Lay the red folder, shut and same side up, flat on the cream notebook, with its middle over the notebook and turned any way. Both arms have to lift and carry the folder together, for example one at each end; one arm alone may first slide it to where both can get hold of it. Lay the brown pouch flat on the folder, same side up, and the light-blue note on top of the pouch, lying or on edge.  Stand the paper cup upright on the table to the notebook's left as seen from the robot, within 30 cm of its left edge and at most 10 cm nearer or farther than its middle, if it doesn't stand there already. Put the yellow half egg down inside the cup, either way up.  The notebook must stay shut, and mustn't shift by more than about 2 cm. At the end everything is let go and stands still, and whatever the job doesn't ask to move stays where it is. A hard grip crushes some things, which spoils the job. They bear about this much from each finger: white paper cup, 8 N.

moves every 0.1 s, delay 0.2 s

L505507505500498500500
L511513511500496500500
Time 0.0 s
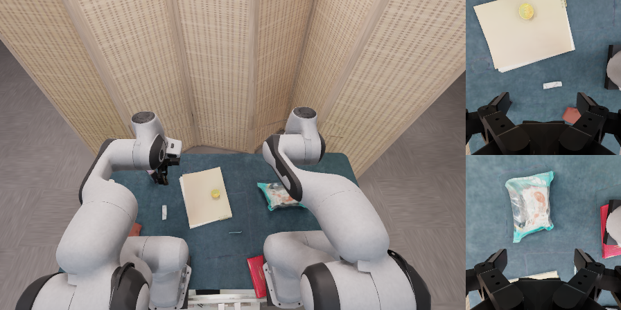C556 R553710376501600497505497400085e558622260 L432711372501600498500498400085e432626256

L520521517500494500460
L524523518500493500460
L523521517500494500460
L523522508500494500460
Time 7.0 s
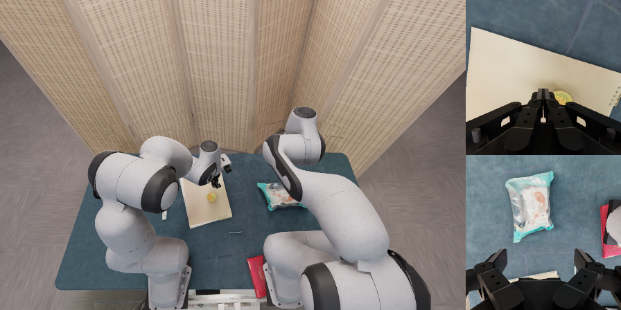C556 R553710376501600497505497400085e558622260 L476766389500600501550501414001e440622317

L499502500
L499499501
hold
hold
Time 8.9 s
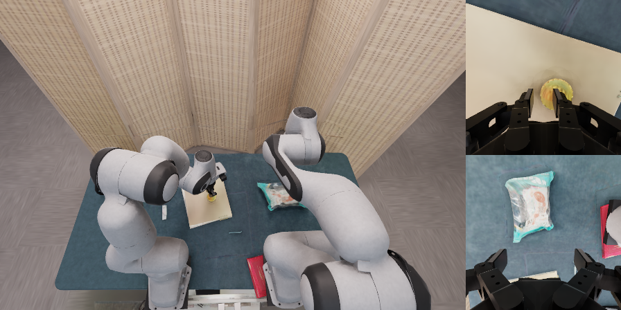C556 R553710376501600497505497400085e558622260 L470776383500600500550500414026e439624322

L502506501
L502503501
hold
hold
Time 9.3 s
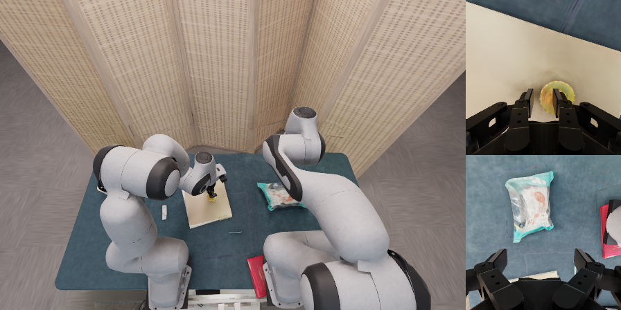C556 R553710376501600497505497400085e558622260 L470779383500600500550500414026e439625325

hold
hold
hold
hold
hold
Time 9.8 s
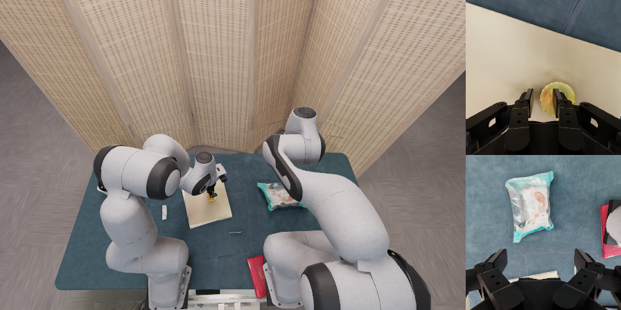C556 R553710376501600497505497400085e558622260 L470779383500600500550500414026e439625325

hold
L499502499
L497503497
L498503497500500500474
L499501498500500500474
L500500500500500500477
L500500500500500500487
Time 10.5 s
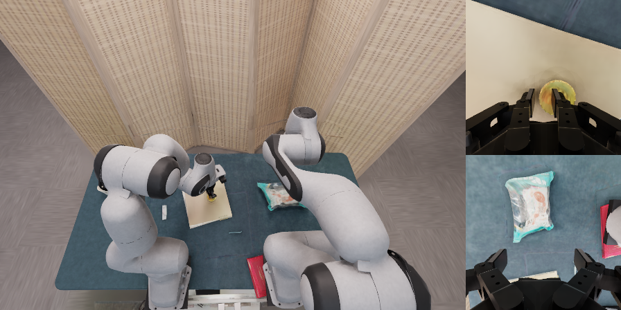C556 R553710376501600497505497400085e558622260 L470780382500600500550500414018e439625326

L499500500500500500492
L499501500500500500492
L499501500500500500492
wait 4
L499498500
L499495500
L499487499
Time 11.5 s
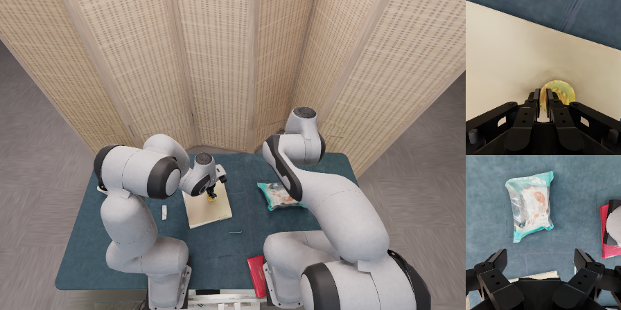C556 R553710376501600497505497400085e558622260 L470780383500600500550500414008e439625325

L498482498499500500494
L498472498499500500495
L499466498499500501495
L499478498
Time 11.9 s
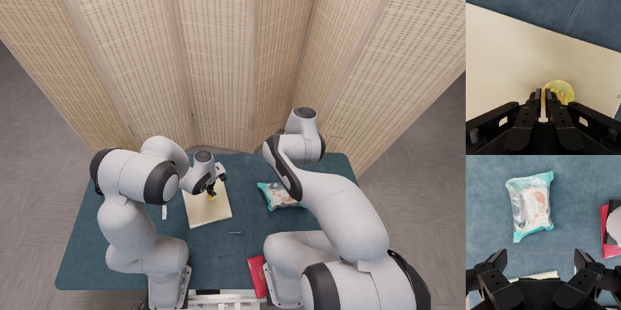C556 R553710376501600497505497400085e558622260 L470775383500600500550500414005e439623320

L499493498
L500505497
L500502499
hold
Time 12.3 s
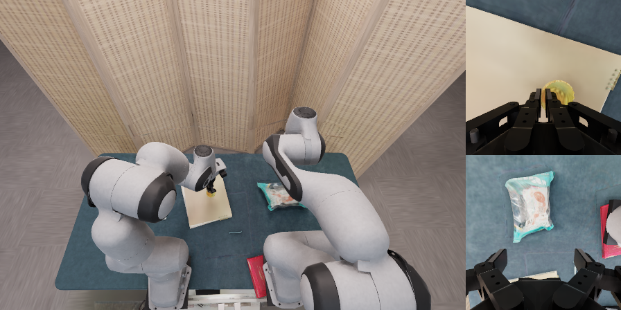C556 R553710376501600497505497400085e558622260 L470768383500600499550500414005e439620311

L499498500
hold
hold
hold
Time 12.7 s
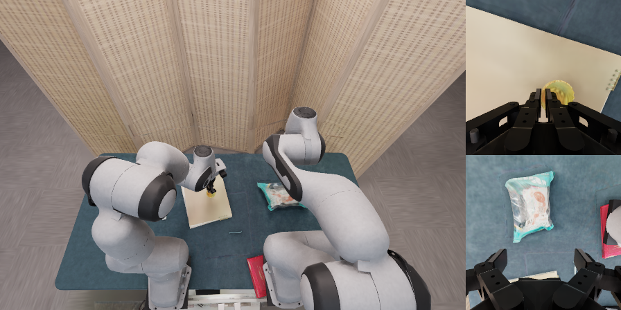C556 R553710376501600497505497400085e558622260 L470768383500600500550500414005e439620312

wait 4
L489495501500496500495
L477490502500493500495
L466486503500490501495
L466487503500489501495
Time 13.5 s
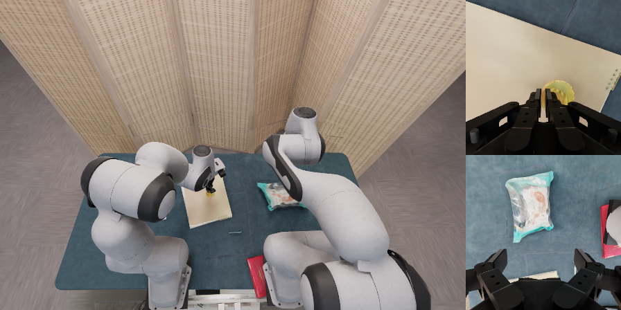C556 R553710376501600497505497400085e558622260 L467767383500600499554500416005e439620310

L468489503500489501495
L479493502500494501495
L477494502499494501495
L473493503499491501495
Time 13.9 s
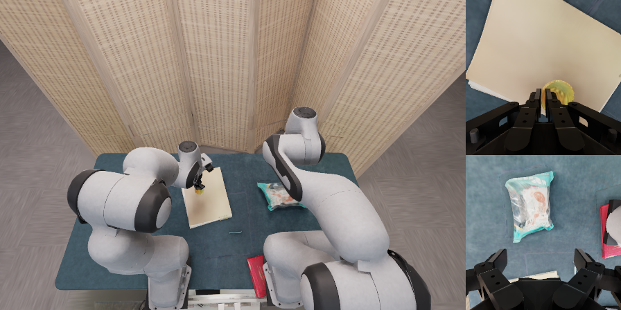C556 R553710376501600497505497400085e558622260 L454761384499600499566500424005e437618303

L462490505500488502495
L475493504500493502495
L479496502500493502495
L473496503500491501495
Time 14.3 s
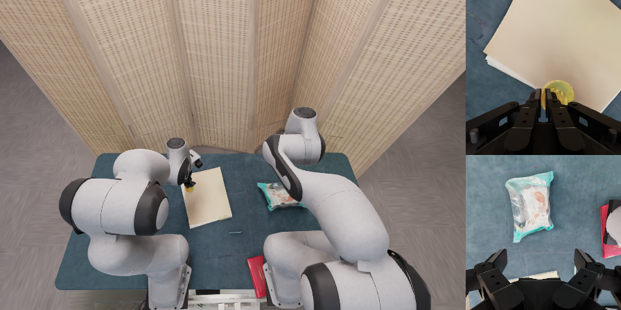C556 R553710376501600497505497400085e558622260 L442758384497600498575501433005e436618299

L461493505500489501495
L474494503500493501495
L478495503500494502495
L473496504500491502495
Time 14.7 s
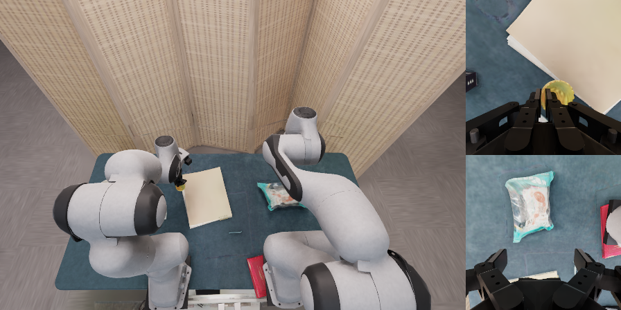C556 R553710376501600497505497400085e558622260 L430756385496600498583502444005e435618298

L460494505500489502495
L473496504499493501495
L479497503499493501495
L474497504500491501495
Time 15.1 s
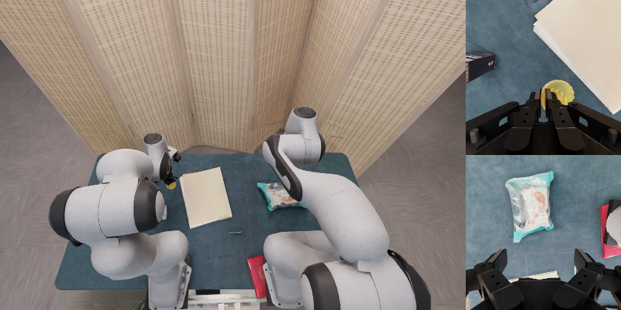C556 R553710376501600497505497400085e558622260 L418754386495600497589504455005e433618297

L461496505500489502495
L472498504500493502495
L478499505500493502495
L473499505500490502495
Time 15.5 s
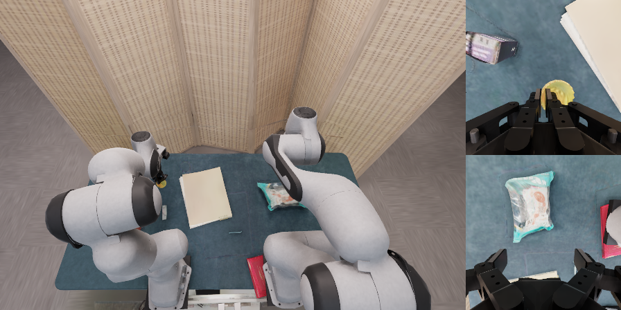C556 R553710376501600497505497400085e558622260 L407752386494600496594505466005e432618298

L460498505500489502495
L472499504500493501495
L478499505500494501495
L473499504500491502495
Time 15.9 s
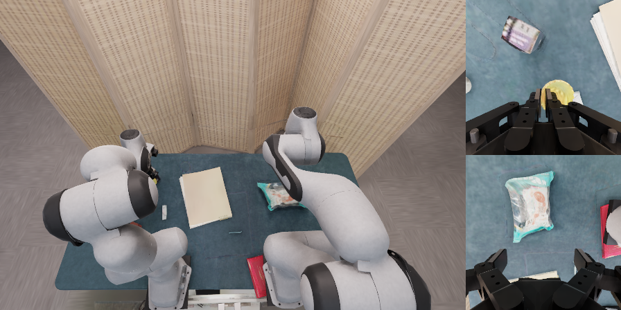C556 R553710376501600497505497400085e558622260 L395751387492600496598507479005e429618301

L460498505500489502495
L472500504499493501495
L477500504500493501495
L473500505500491502495
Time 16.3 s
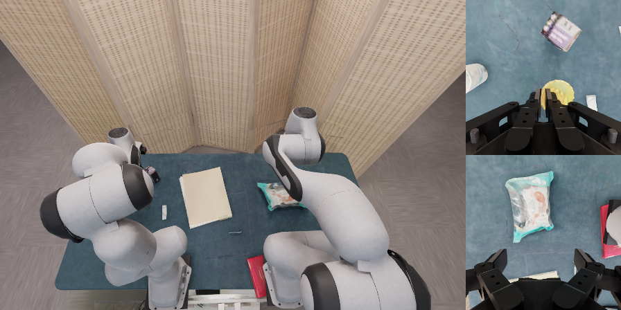C556 R553710376501600497505497400085e558622260 L383751388491599495599509492005e426618304

L460500505500489503495
L472502504500493502495
L476501505500493502495
L472500504501491502495
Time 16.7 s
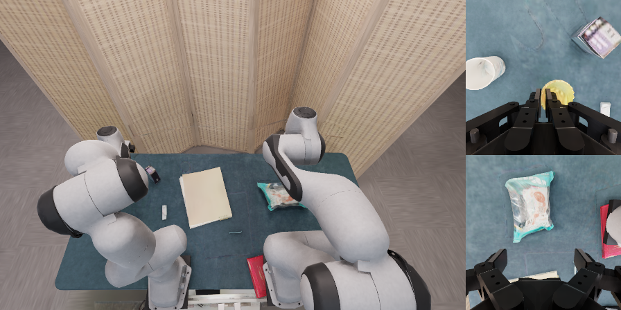C556 R553710376501600497505497400085e558622260 L371750389490599494599511504005e422619308

L459501505500489502495
L472503503500493501495
L476503505500493501495
L472502504501491502495
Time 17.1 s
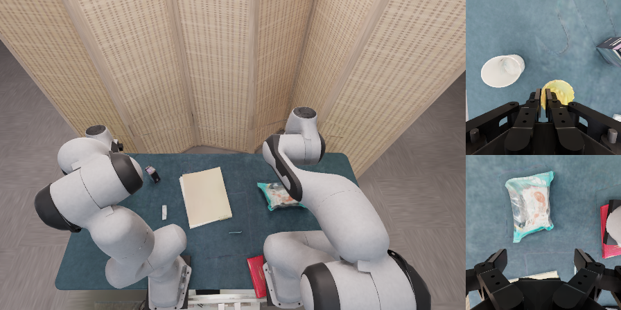C556 R553710376501600497505497400085e558622260 L359750390489599494598512517005e418621311

L460503505500489503495
L472504503499493502495
L478505505500493502495
L477505504501492502495
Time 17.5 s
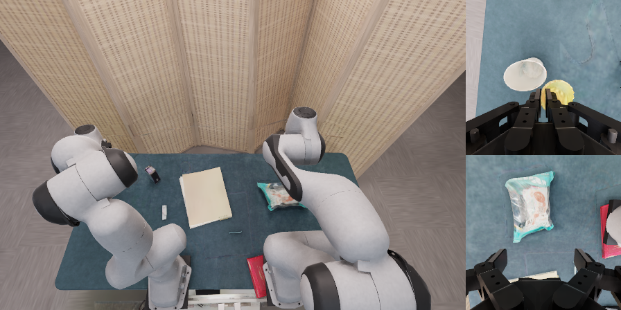C556 R553710376501600497505497400085e558622260 L348751391487599493594514530005e413623316

L471506503501492502495
L476507504500494501495
L484504504500495501495
L488505503500496501495
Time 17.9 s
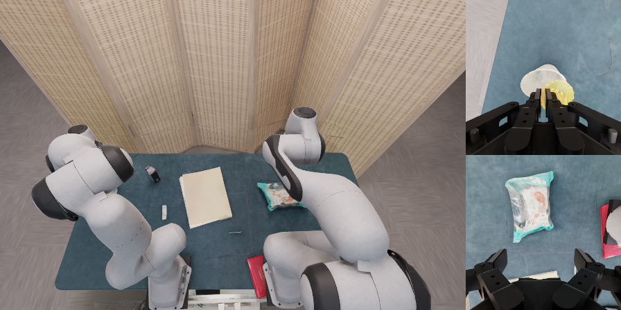C556 R553710376501600497505497400085e558622260 L338753391486599492590516540005e409625320

L489507501500497501495
L491507502500497501495
L492506502
L492505502500498501495
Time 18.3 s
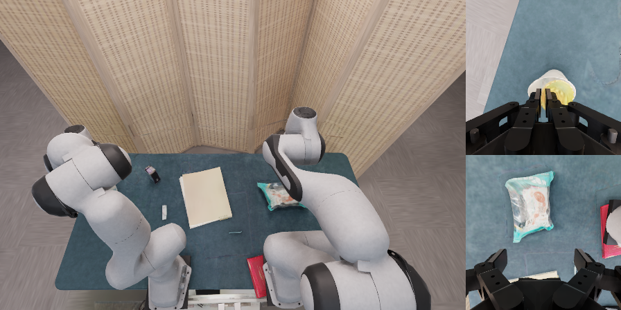C556 R553710376501600497505497400085e558622260 L334754392486599492588517544005e407627322

L492506501500498501495
L492506501500497501495
L495504501
L497502502
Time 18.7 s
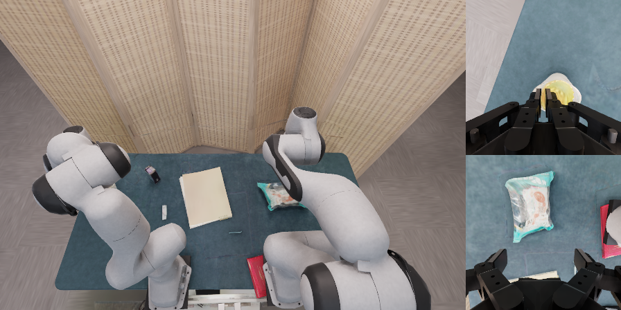C556 R553710376501600497505497400085e558622260 L332756392485599491587517547005e406628324

L498501501
L499501501
L499501500
L499501500
L499501500
L499501501
hold
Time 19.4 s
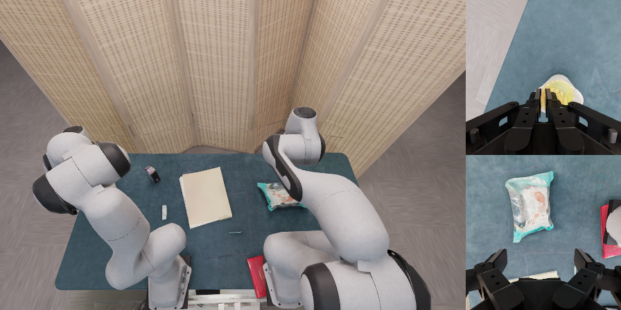C556 R553710376501600497505497400085e558622260 L331756392485598491586517548005e405629325

hold
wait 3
L505501494
L511502487
L512509486
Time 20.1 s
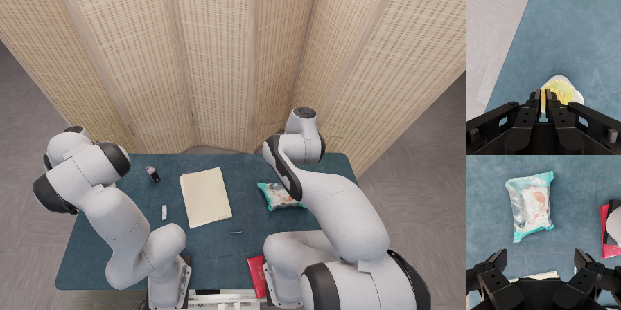C556 R553710376501600497505497400085e558622260 L331757392485598491586518548005e405629325

L509514490
L503520497
L501521500
L500512501
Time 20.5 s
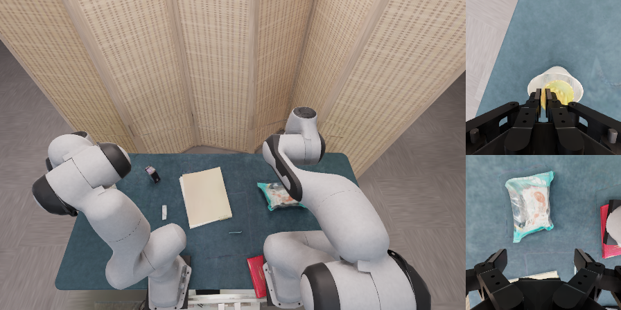C556 R553710376501600497505497400085e558622260 L335761388485598491586518548005e406628324

L499510500
L499509500
L499513500
L500510501
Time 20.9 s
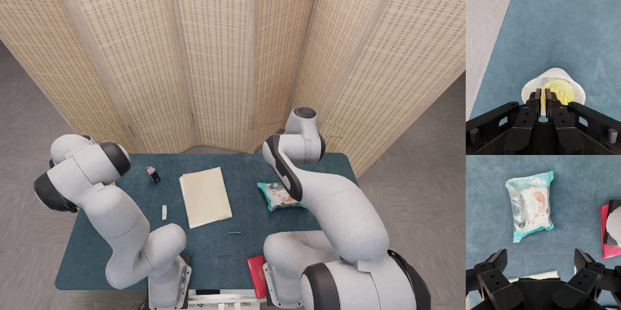C556 R553710376501600497505497400085e558622260 L335767388485598491586518548005e404630327

L500505501
L500505501
L499507500
L499509500
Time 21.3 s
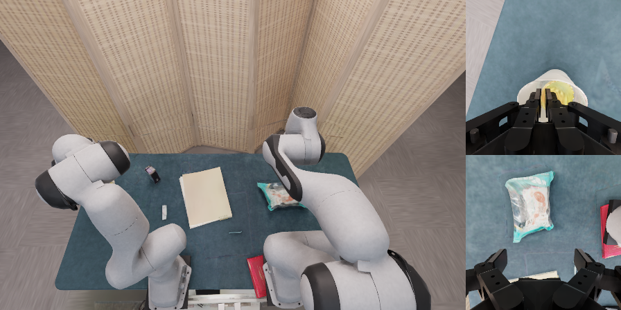C556 R553710376501600497505497400085e558622260 L335770388485598491586518548005e403632329

L499507500
L500504501
L500502501
hold
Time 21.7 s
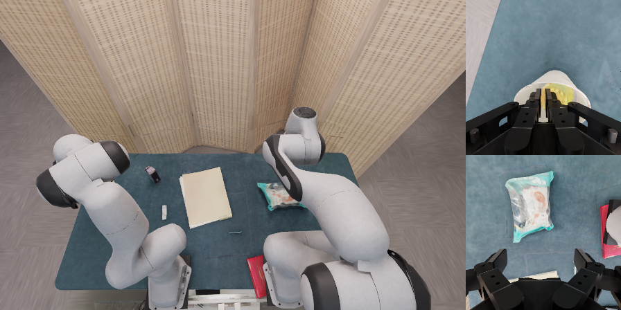C556 R553710376501600497505497400085e558622260 L335773388485598491586518548005e402633330

hold
hold
L500500500500501500514
L500500500500501500509
L500500500500500500508
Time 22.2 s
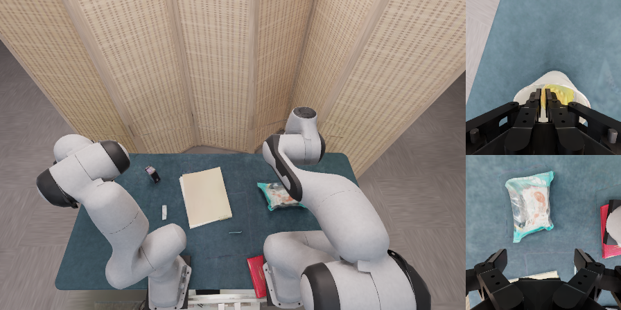C556 R553710376501600497505497400085e558622260 L335773388485598491586518548006e402633330

hold
hold
hold
hold
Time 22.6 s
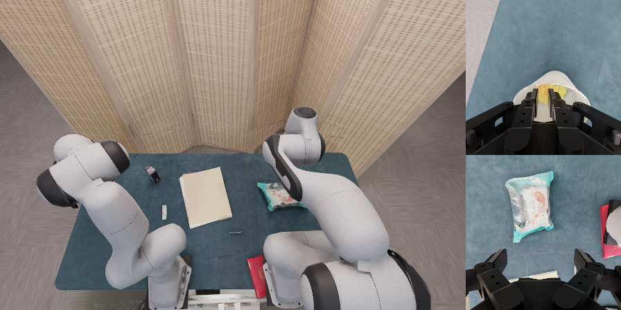C556 R553710376501600497505497400085e558622260 L335773388485598491586518548014e402633330

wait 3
L500496500
L500492500
L500483500
L501476499
L501469499
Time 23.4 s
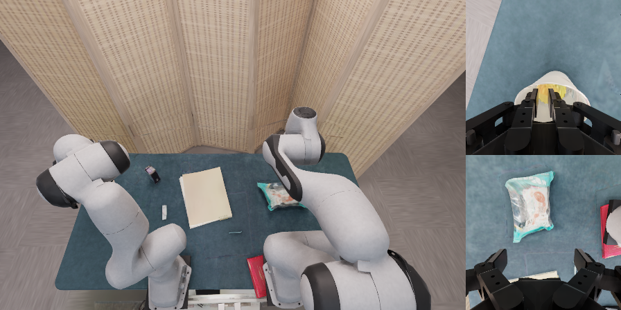C556 R553710376501600497505497400085e558622260 L334772388484598491586518548014e402633329

L502467499
L501480499
L502494499
L501504499
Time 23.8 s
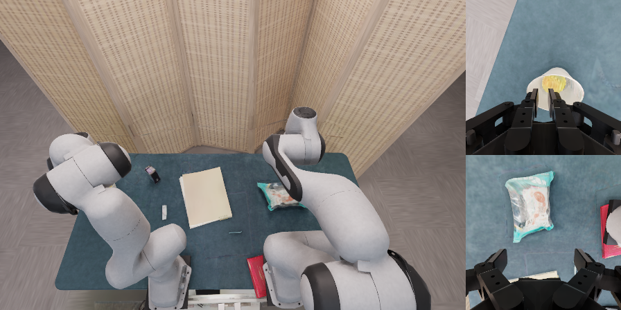C556 R553710376501600497505497400085e558622260 L334760388484598491586518548014e406628324

hold
hold
hold
hold
